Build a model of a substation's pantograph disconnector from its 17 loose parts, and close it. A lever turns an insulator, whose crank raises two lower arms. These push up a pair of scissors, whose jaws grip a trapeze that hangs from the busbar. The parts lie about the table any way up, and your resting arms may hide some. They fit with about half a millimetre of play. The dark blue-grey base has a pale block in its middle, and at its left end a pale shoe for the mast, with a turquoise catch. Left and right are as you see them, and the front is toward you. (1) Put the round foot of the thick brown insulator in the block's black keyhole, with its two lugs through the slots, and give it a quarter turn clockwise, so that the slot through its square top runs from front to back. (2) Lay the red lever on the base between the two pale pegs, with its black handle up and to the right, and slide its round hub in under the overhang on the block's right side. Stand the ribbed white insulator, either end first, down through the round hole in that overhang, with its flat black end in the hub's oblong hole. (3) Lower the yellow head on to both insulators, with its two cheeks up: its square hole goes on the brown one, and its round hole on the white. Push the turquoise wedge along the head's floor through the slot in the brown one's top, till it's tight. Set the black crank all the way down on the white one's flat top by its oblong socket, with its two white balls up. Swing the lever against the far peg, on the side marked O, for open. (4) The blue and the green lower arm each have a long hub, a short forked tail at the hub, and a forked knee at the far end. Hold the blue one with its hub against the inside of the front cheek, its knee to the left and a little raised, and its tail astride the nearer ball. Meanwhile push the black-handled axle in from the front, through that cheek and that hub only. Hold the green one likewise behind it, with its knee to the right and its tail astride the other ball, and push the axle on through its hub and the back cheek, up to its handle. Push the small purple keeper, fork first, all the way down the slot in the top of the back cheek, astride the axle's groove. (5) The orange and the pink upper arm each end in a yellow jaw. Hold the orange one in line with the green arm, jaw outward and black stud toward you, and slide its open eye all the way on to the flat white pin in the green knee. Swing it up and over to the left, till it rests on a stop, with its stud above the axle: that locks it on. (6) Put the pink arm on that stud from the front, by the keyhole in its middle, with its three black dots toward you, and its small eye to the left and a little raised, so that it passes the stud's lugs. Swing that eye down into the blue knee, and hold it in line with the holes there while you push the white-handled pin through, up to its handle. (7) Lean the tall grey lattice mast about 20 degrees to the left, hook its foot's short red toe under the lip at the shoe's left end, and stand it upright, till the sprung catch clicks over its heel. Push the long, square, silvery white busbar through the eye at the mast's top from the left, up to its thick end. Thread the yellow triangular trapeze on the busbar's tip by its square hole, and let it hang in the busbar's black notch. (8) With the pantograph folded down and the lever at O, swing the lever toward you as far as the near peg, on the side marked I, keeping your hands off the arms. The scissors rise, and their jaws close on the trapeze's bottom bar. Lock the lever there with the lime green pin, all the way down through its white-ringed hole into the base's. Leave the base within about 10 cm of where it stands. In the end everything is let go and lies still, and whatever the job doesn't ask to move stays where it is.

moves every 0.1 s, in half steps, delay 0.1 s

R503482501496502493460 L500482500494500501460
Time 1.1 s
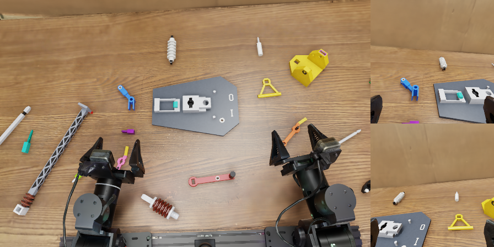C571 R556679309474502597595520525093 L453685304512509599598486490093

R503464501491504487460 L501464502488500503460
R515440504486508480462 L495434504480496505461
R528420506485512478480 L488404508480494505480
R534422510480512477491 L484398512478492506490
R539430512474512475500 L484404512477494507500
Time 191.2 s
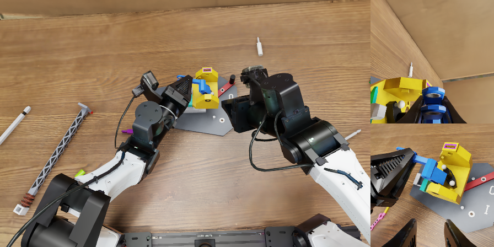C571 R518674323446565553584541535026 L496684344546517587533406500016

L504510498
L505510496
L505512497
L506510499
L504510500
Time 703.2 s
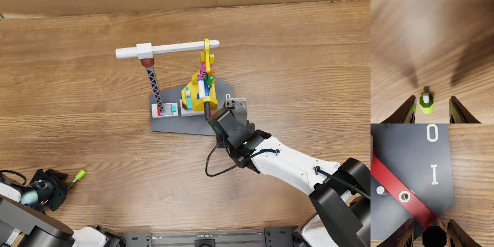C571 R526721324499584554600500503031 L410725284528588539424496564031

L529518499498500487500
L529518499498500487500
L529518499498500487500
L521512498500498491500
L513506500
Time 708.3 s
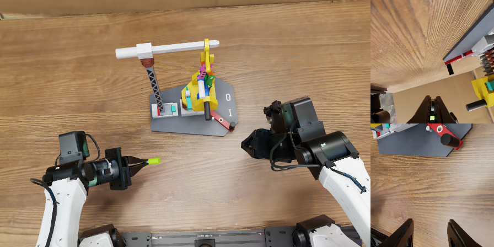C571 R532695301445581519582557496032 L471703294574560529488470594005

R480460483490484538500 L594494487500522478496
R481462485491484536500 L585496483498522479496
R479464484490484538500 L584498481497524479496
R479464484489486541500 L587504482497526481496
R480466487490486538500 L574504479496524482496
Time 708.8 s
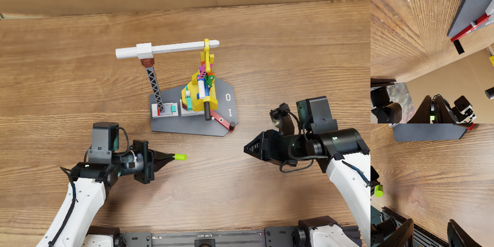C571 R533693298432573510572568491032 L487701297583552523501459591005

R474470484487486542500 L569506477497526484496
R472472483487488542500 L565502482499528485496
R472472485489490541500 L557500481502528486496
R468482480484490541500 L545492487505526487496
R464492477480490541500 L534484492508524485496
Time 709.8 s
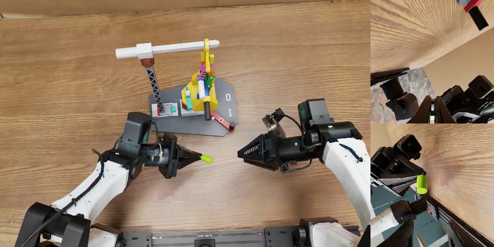C571 R527693294413550496549585484032 L503703297590543506517452586005

R470488488492498515500 L507488488501508493496
R470486488494496514500 L505492488499506494496
R471486485493496512500 L505494491500504496496
R477484485495496512500 L502496495
R483484484494496510500
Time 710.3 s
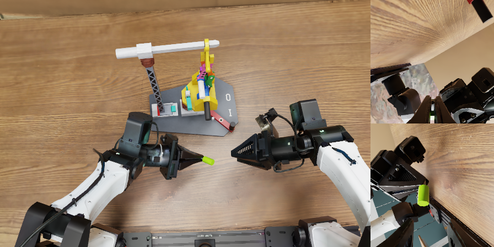C571 R524694295412547496547587484032 L504702296591541503519451585005

R487484486495496512500
R487484486496496511500
R487484486496496511500
R487484486498496510500
R488486490497496508500
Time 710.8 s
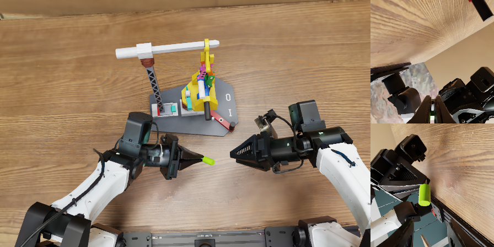C571 R523693294411546496546587482032 L504702296591540503519451585005

R493492495498496505500
R496496497
hold
hold
hold
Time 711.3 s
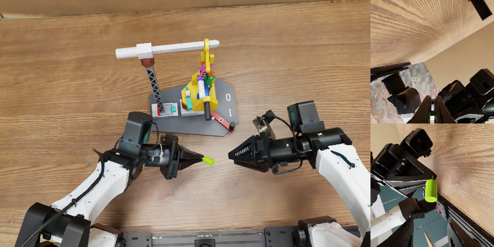C571 R522692293410543494543588482032 L504701296591540503519451585005

L499504498
L499504498
L498504496
L498504496
L499504498
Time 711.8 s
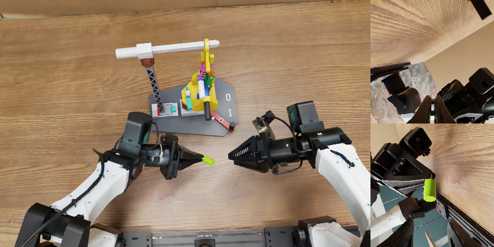C571 R522692293410543494543588481032 L504702296591540503519451585005

R500498504
R500498504
R480512496496504497515
R466524490491506495515
R470532479480510492507
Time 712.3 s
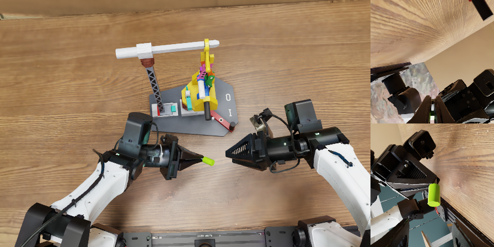C571 R519692294410542494543590487043 L504702296591540503519451585005

R479536479475512490500
R480532490483512493500
R481530494488510493500
R488530493486510494500
R495528494488508493500
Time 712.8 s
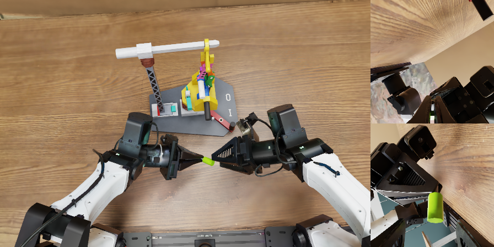C571 R512695293410543493543589485046 L504702295591540503519451585005

R496524495490508494500
R494522496494506496500
R492520497496506497500
R491522495496506497500
R496522495494506496500
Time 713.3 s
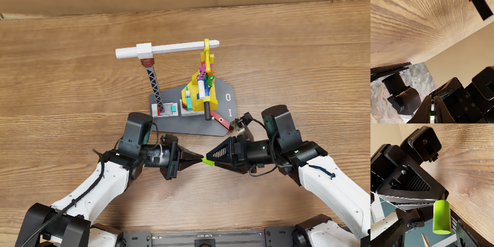C571 R508695293409541494541590488046 L504702295591540503519451585005

R502524495490506494500
R506524495490506494500
R507522496493506495500
R507520496493506495500
R507520496493506495500
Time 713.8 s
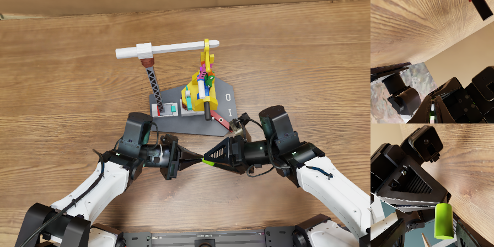C571 R508696293409541494542590486046 L504702296591540503519451585005

R505516497494506496500
R504510498
R502504499
hold
hold
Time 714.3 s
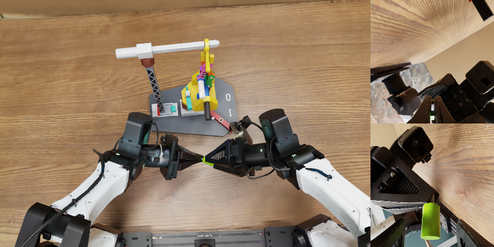C571 R509698292410543495543588482046 L504702295591540503519451585005

hold
R500498500502498499460
R500498500502498499460
R500498500502500499478
R500496500503500501486
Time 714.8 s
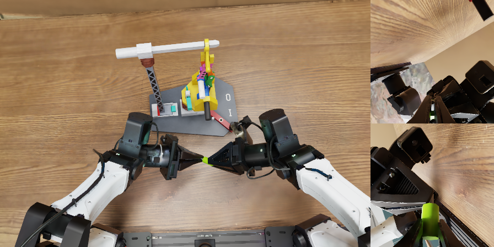C571 R509698292410543495543588482015 L504702295591540503519451585005

R500496500503500501486
R500498500503500501486
hold
hold
hold
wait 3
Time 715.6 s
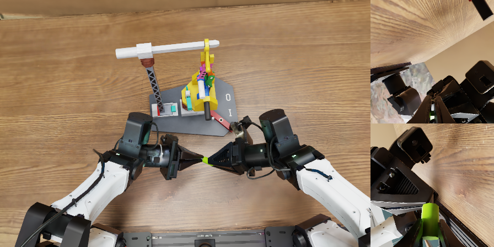C571 R509698292410543496543588482015 L504702296591540503519451585005

hold
R500498500 L501498497504504498514
R500498500 L502496495508506498511
R501498502 L482478504522508496508
R501498502 L461462512533508495500
L439454525539504499500
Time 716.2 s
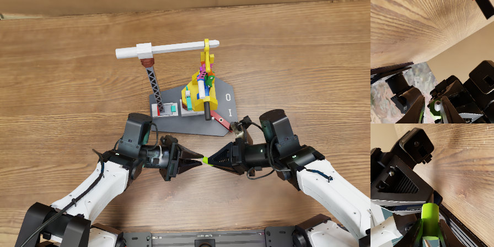C571 R508698292410543495543589483015 L501702294591540502521450584016

R502498504502500499490 L426450536544502503500
R502498504 L440450541546504504500
R504500507499504498490 L439454534544510516500
R503500510498506496490 L430460525535512530500
R502490530494512492490 L422462523535516539500
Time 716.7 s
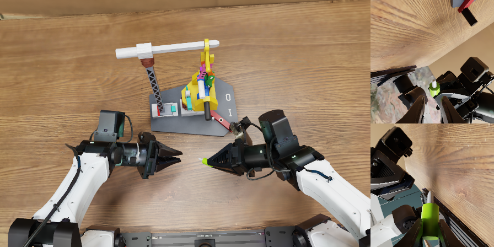C571 R508698291410543495543589483015 L488698296589546505523447582016

R500480551488518490490 L420470519535518543500
R504478572482524486490 L421476516535520545500
R510492580476528483490 L420476515536520547500
R519510575467530478490 L421474516536522547500
R524514575466532476490 L423470515535522549500
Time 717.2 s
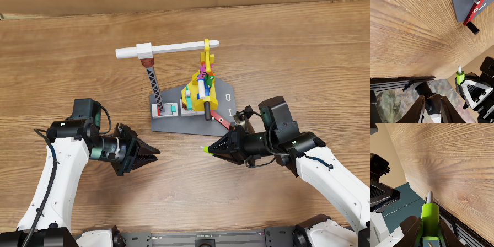C571 R510696301414551499549581468015 L473691295574567503544448573016

R527516578466532476490 L423470515535522549500
R530518579466532476490 L422470514535520549500
R532522578465532475490 L421468512533520549500
R533524575465532475490 L421468512533518549500
R532524574467532474490 L424466513533518549500
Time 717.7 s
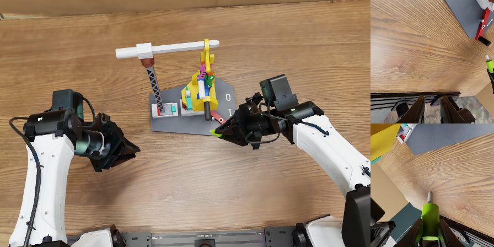C571 R515698314423564499552562442015 L461687297555583507565452559016

R533526573467534474490 L426466512531518549500
R533528568467534474490 L427462514531518549500
R536530565464534473490 L427462514531518549500
R534530561464534473490 L426462512529518550500
R534530559466536472490 L427460511529516550500
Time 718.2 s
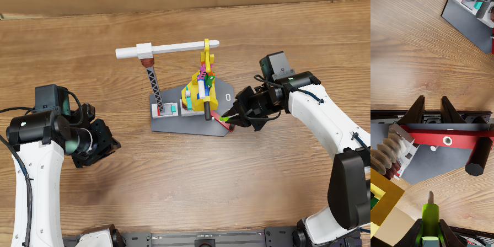C571 R519701324433574497549542424015 L451683299536592515580461545016

R523530551468534471490 L429458510529516550500
R515532544465534470490 L431456509529516550500
R502532532465532470490 L435458512529516550500
R493530526468530471490 L438462510528514549500
R484534512474524475490 L446468509525514546500
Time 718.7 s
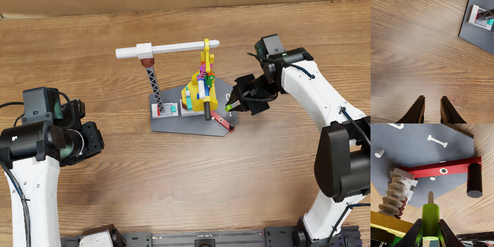C571 R522705332444583492539518410015 L441679300514595527592477531016

R480536505481518480490 L454474502519512540500
R486538498483514484490 L463484498512510534500
R490534498487512486490 L471492494507508528500
R495528498488510490490 L478488500507506523500
R498524496491508491490 L484482503510506520500
